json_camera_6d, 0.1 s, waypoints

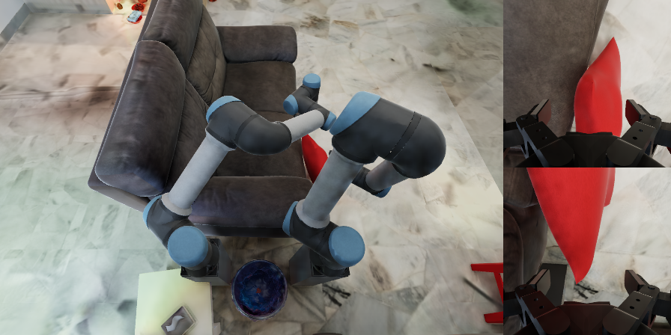R 417 72 1169, 9 60 80, 99 -13 -2, 85. L 289 -221 1278, 11 52 85, 96 -28 5, 85. Camera 1612, 0 -48 -87
{"right": {"position": [0.417, 0.072, 1.169], "rotation": [-0.098, -0.791, 0.604, 0.991, -0.134, -0.015], "gripper": 0.085}, "left": {"position": [0.289, -0.221, 1.278], "rotation": [-0.263, -0.805, 0.531, 0.959, -0.279, 0.051], "gripper": 0.085}}

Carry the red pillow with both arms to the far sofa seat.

{"right": {"position": [0.417, 0.072, 1.168], "rotation": [-0.087, -0.793, 0.603, 0.992, -0.126, -0.022], "gripper": 0.085}, "left": {"position": [0.295, -0.216, 1.285], "rotation": [-0.270, -0.802, 0.533, 0.957, -0.285, 0.055], "gripper": 0.085}}
